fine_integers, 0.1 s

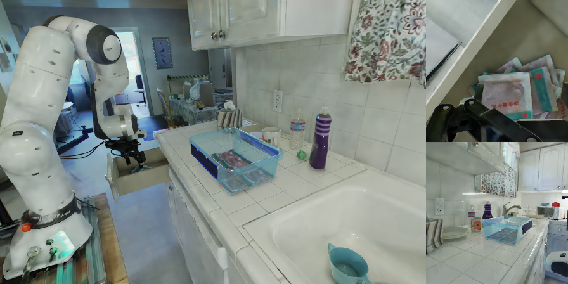R 297 384 -83, -2 7 -100, -52 85 7, 88. Camera 156 -695 438, 47 79 -38, 84 -53 -7
29655,38404,-8344,-8509,30208,1072,8773

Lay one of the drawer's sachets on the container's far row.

32802,40040,-8323,-9777,29218,1598,8820
